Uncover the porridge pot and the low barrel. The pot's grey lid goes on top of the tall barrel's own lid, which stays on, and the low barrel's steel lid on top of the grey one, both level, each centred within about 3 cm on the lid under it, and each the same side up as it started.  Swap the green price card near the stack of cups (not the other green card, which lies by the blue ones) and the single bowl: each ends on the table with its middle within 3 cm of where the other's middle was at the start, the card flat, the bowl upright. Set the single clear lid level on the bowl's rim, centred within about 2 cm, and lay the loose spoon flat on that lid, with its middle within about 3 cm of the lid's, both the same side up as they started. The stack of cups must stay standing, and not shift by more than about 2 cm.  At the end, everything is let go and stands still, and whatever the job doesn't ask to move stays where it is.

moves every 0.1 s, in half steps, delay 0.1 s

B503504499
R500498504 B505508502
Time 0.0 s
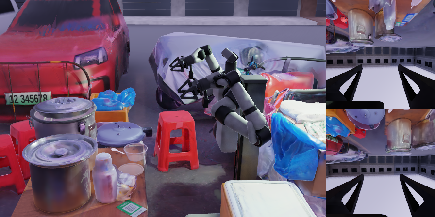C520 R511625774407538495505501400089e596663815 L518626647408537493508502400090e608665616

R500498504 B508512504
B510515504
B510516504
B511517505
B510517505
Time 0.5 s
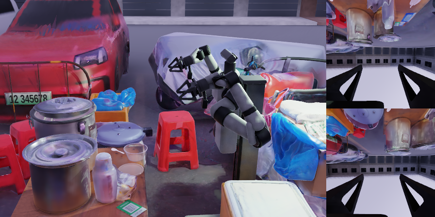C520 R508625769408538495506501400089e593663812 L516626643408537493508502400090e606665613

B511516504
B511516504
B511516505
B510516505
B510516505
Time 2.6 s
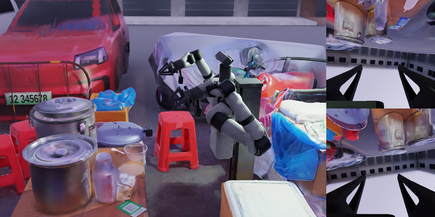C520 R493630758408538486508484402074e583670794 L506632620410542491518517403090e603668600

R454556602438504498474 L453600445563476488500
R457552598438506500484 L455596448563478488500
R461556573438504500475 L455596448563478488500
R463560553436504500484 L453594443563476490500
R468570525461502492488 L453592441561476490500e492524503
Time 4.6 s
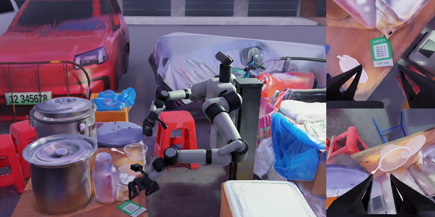C520 R471720740457587476495471405042e565670798 L471732594462591519573517566090e577671594

R479502492508500499500 L473524508510478477500
R488494497 L481520512510484483500
R491492507 L487506507505492492500
R495498506 L496502504
R497498506
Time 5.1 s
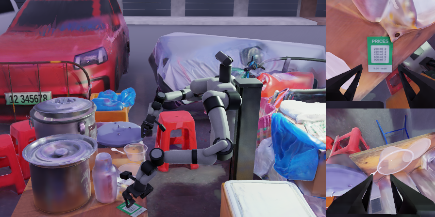C520 R469722738459589480495476403042e559669797 L467739595475595521564500577090e564672597

R498498504
hold
hold
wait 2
R490516503 L500522502
R477532506 L498544502
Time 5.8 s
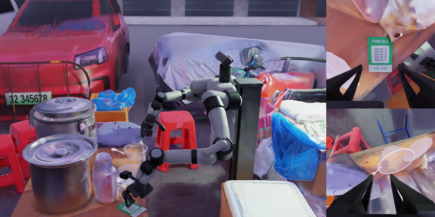C520 R468722739459589481495477403042e559669797 L467739595475595520564500577090e563672597

R474542500 L498548502
R475534490496498504500 L496534502
R481520488494498503500 L494518499
R487520489 L496510498
R487518491 L498504498
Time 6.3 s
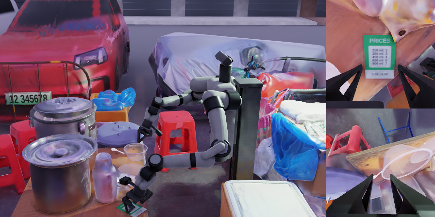C520 R463731740458589481494477403042e556675792 L467746596476595521564499577090e562675600

R491518489
R493514489 L498502498
R495510489 L496500498
R495510489 L496500498
R495510491
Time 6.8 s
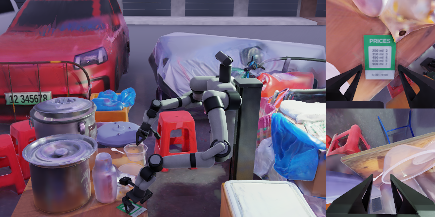C520 R461735739458589481494477403042e554677790 L466746596475595521564499577090e562675600

R495512491
R497510492
R499506492
R499500494
R501500494
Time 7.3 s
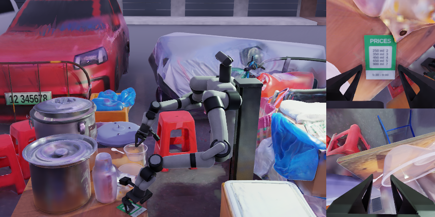C520 R460737738458589481494477403042e553679789 L466746595475595521564500577090e562675600

R501500494
R503502494
R503502494
hold
hold
hold
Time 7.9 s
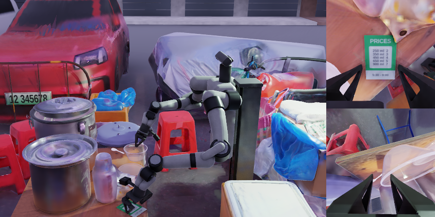C520 R460737738458589480495476403042e553679788 L466746595475595521564500577090e562675600

hold
R500500498502500498492 L500502500502500500500
R500500498502500498492 L502504500
R498498498502500500484 L502506500
R498498504502500500489 L500508500
R498498502500500500486 L500510500
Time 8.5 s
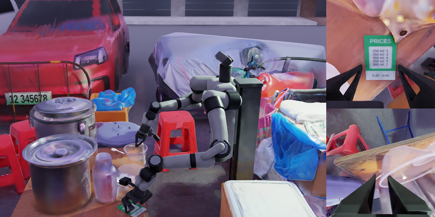C520 R460738737459589480495476403025e553679788 L466747595475594521564500577090e562675600

R500498502502500500492 L500510500
L500508500
L500510500
L502510500
L502512502
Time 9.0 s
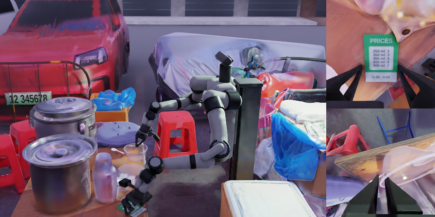C520 R460738737459589480495476403014e553679788 L466748595474594521564500577089e561676601

L500500500
L500500500
hold
L504504500
L504506500
L504506500
R500500500500500500486 L504506500500500500483
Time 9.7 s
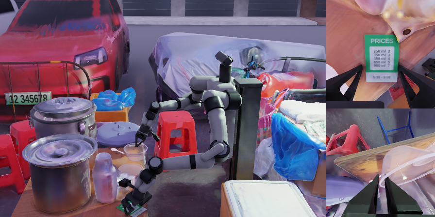C520 R460738737459589480495477403014e553679788 L466749595474594521564500577089e561676601

R500500500500500500486 L502504500500500500483
L502504502500500500492
L504504500500500500494
L504504502500500500494
L502504502500500500494
L504504500500500500504
L504504500
L504504500
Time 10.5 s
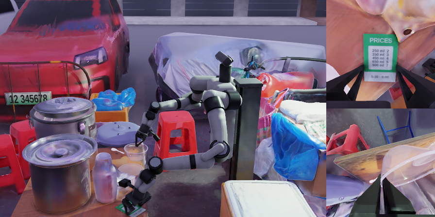C520 R460738737459589480496477403003e553679788 L465748595474594521564501577079e561676601

L502504502
L502504502
L502502502
L502502500
L502504502
R508474499 L517498490
R516448500 L533492475
R519422494 L537468471
R521416490 L525436474
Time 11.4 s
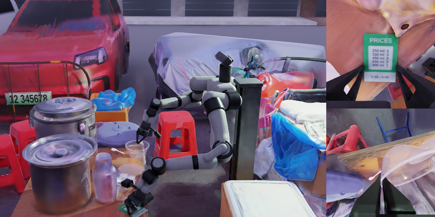C520 R462730736459589480496476403003e553676790 L469748593474594522564500577079e564675599

R520426456500494500497 L504404478
R513440431500486500497 L491388473
R504450398498482500497e453516467 L478382458498492500500
R491446379498480504497e441528448 L465380448498486500500
R495458367494484501497 L454374439498486502500
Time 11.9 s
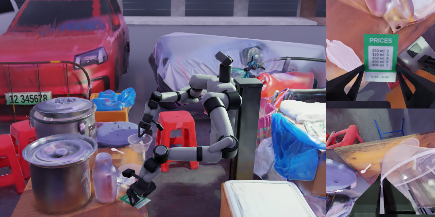C520 R466716721461590478504478402003e548672790 L471728586475595521562499579079e567666593

R494466373496490502497 L452374431498486502500
R498474373498500504497 L452376433498486502500
R500478369498506504497 L450372435498484502500
R507486368496508502497 L453384447500486504500
R504488370496508502497 L456396458500488504500
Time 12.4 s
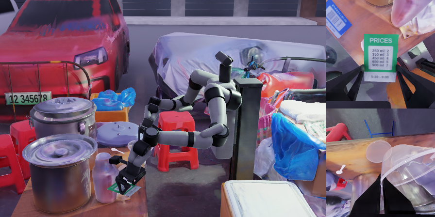C520 R468711686462589476508477403003e535681770 L460700567474595515549500587079e555651593

R507488368496508502497 L467420471500494504500
R509488366498508502497e461506408 L473438485502498504500
R509488366498508502497e461494408 L482460494
R504486370498508504497 L492482501e492472503
R506486370496508502497 L493486505e496474502
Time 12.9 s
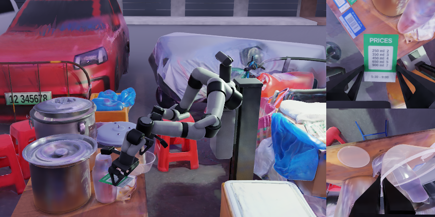C520 R471712657460589479502478403003e527685749 L456690562473595514545500589079e548644596

R513490367496506502497 L494484497
R506498372498506502497e480474396 L493474493
R500504377496508502497e481464400 L492478497
R484520392496504502497 L496488500
R479534402 L498492500
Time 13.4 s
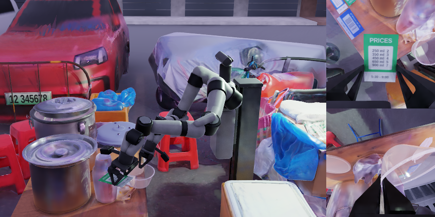C520 R471715628459590483495478402003e523681723 L456689563473595515546499589079e547641596

R473544421 Le498482502
R474544435 Le498482502
R477526450494500503497 L500496498
R482514460494500503497
R488500475
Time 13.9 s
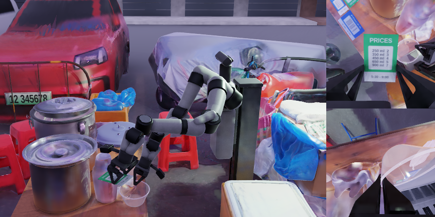C520 R466728614459590483495479402003e523673707 L455688563472595515546500589079e547639596

R494490483
R495490491
R495490493
R495492493
R494494495
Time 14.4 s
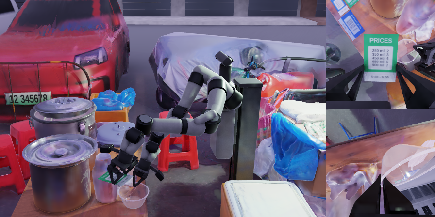C520 R465728612459589482495478403003e523671704 L455688563472595515546500589079e547639596

R496496496
R498496498
R500496498
hold
R500516500
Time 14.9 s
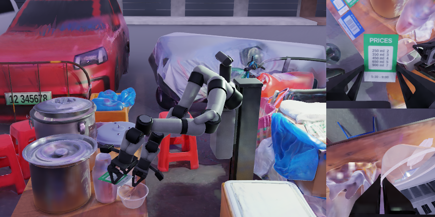C520 R465728612458589481495477403003e523671704 L455688563472595515546500589079e547639596

R500530500
R502534502
R502528500
R504522496
R504518496
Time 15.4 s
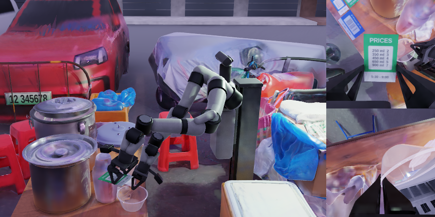C520 R464733612457588481496477403003e523671702 L455688563472595515546500589079e547639596

R504516498
R504512498
R504514500
R504516500
R504516500
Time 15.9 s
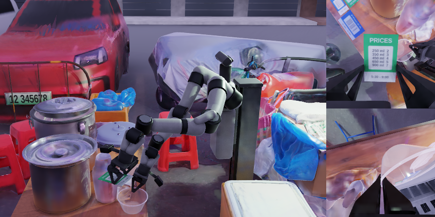C520 R464736611457588481496476403003e524670701 L455688563472595515546500589079e547639596

R504510498500500498532
R504506498500500498532
R504506500500500498523
R504504500
R504504500
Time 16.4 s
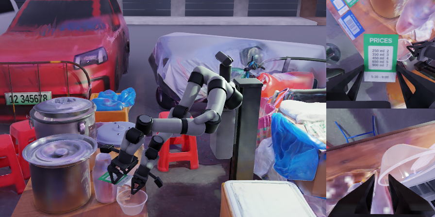C520 R464737611457588481495476403033e524670700 L455688563472595515546500589079e547639596

R504504500
R502504500
hold
hold
hold
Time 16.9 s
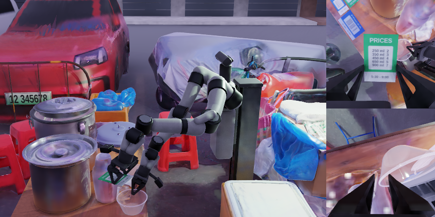C520 R464737611458589481495476403033e524670701 L455688563472595515546500589079e547639596

hold
R510474505
R521450510
R530430521
R533428531
R522444562504500500500
